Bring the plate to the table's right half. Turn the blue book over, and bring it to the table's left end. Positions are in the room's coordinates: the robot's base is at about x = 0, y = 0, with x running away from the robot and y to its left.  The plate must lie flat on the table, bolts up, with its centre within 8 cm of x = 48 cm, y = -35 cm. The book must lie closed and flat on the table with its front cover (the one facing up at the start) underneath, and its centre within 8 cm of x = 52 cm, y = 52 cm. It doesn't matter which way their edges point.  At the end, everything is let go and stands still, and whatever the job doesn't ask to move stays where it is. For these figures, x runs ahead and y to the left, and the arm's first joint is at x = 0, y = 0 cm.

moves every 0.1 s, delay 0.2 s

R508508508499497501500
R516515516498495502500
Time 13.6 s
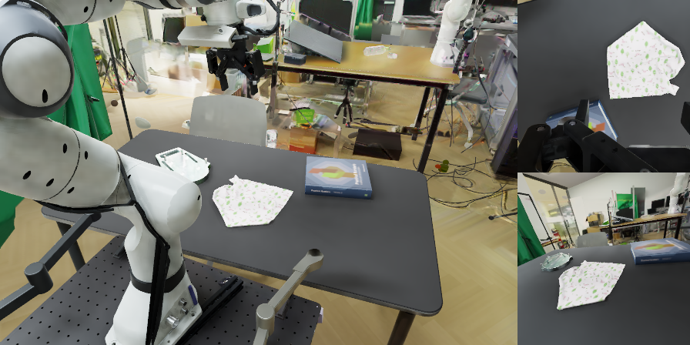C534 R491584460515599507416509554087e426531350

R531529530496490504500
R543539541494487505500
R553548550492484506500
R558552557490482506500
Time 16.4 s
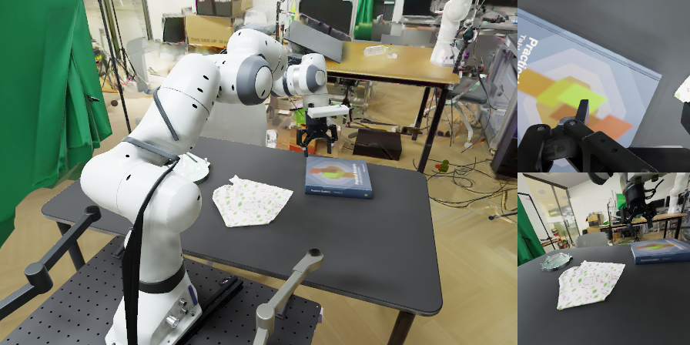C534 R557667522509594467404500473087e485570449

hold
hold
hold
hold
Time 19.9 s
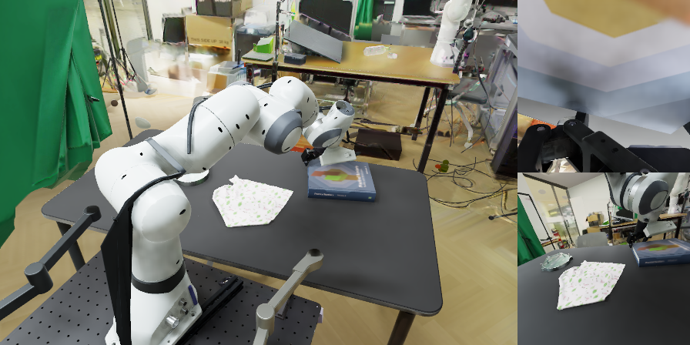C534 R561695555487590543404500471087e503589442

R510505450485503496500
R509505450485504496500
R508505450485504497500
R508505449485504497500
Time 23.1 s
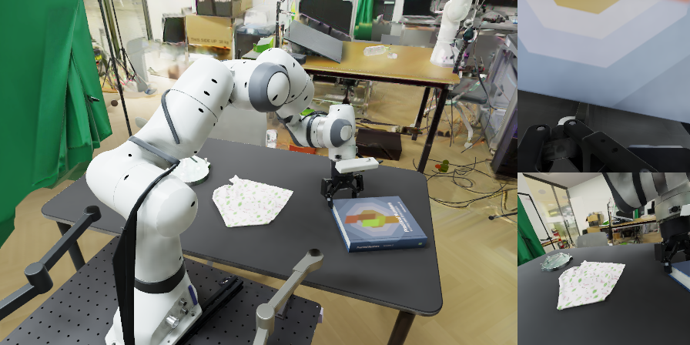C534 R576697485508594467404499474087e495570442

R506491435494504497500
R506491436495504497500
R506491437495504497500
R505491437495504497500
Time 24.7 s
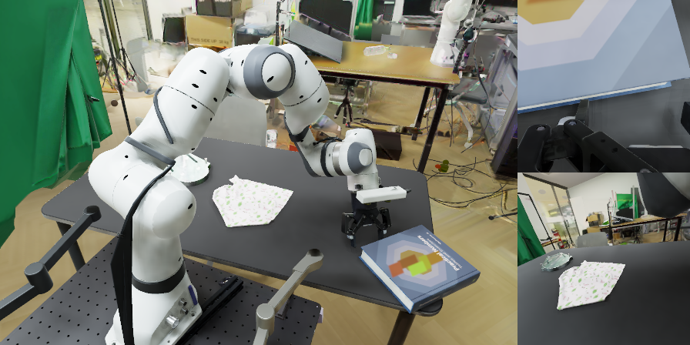C534 R586696436510586451403499477087e498560432

R501492461
R499492471
R498492477
R498492481
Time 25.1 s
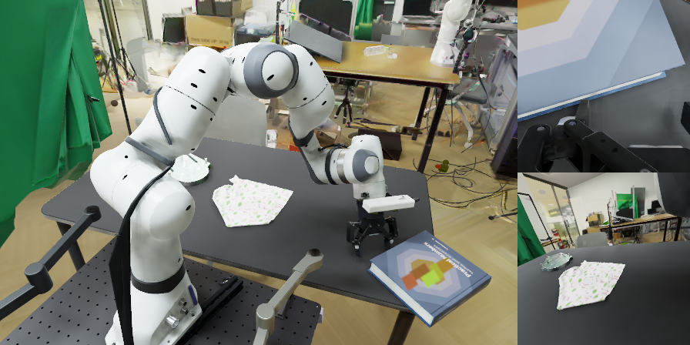C534 R587696428509586451402498478087e499559430

R498492482
R498492482
R498492483
R498493488
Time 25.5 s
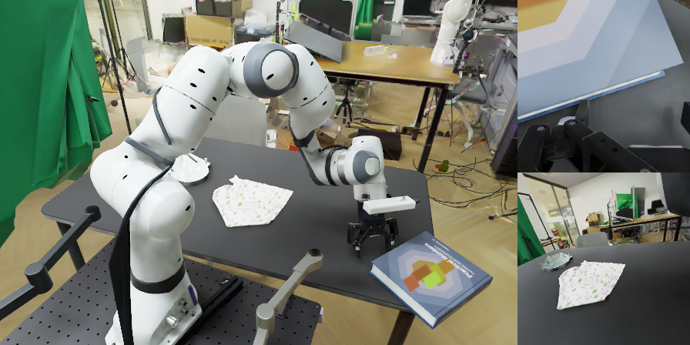C534 R587696427510587451402499479087e499558429

R499495493
R499496497
R500498499
hold
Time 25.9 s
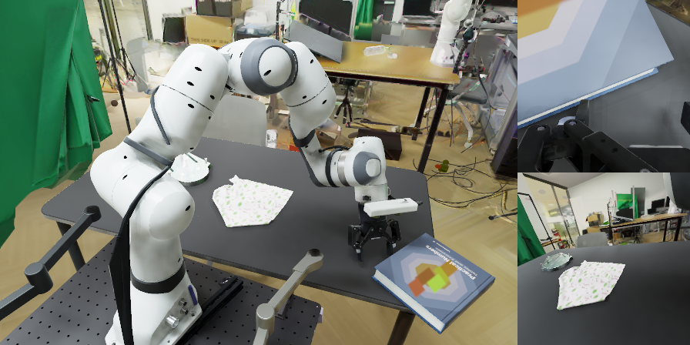C534 R586695423509587451402499480087e498557428

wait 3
R500499505
R499497510
R497487518
R494478525
R487464535501499500500
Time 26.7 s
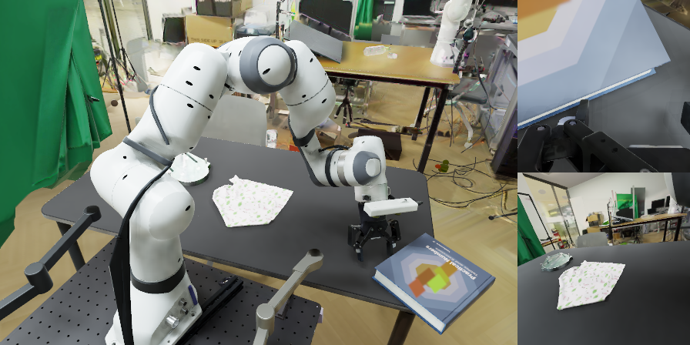C534 R586694423510587451402500480087e497555428

R480454543
R465451554505495502500
R451452562509491503500
R436460566513485505500
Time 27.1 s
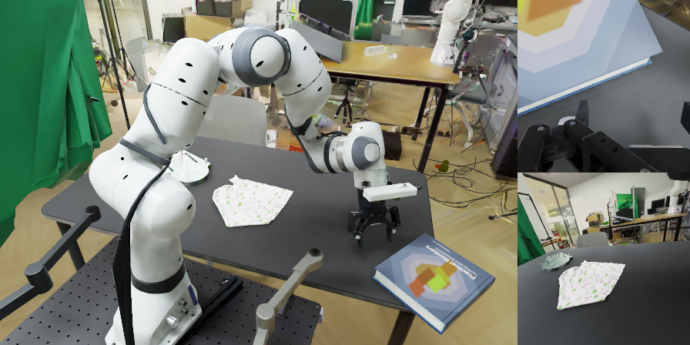C534 R585682432512587453403501478087e492549426

R426467567514480506500
R419475568515475507500
R416481569515472507500
R416486568514471508500
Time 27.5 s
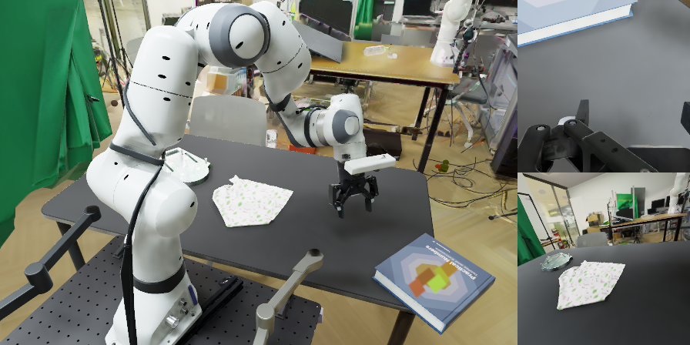C534 R569671451515593466407502462087e481538421

R417488567513471508500
R417490567512471509500
R417492568511471509500
R416494569510470510500
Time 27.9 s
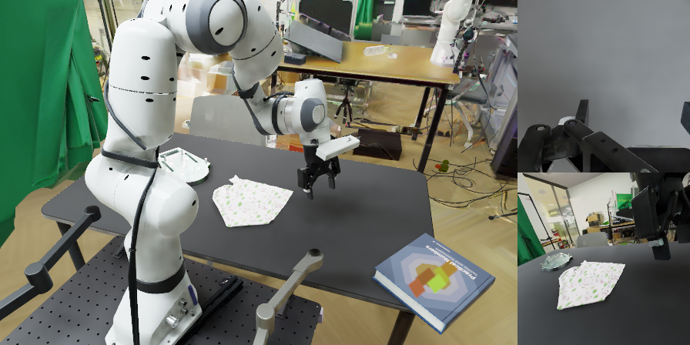C534 R546667471517597483422502437087e471531415

R416495569510470510500
R418496568509470511500
R420497567508471510500
R420499567506471510500
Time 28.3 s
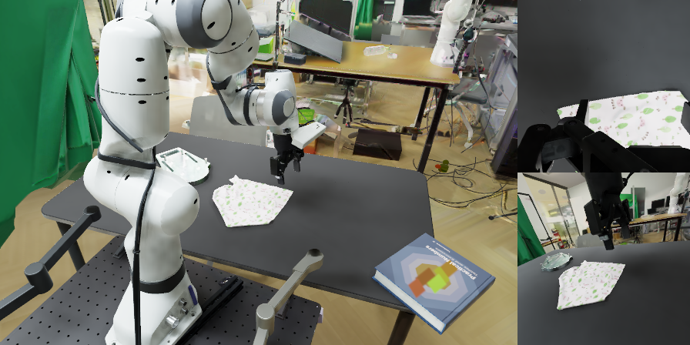C534 R522666490512599496444503417087e465529414

R419500569505471509500
R420501572504471507500
R420504573503471506500
R419508574502471505500
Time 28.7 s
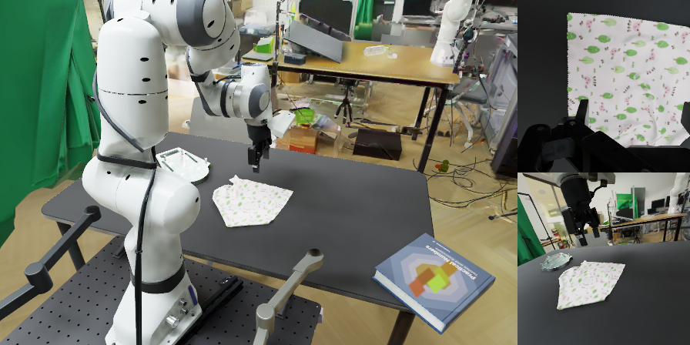C534 R500664506506600503471505404087e462529417

R417511575501471505500
R418512574500471504500
R419513573499471504500
R419514573499471503500
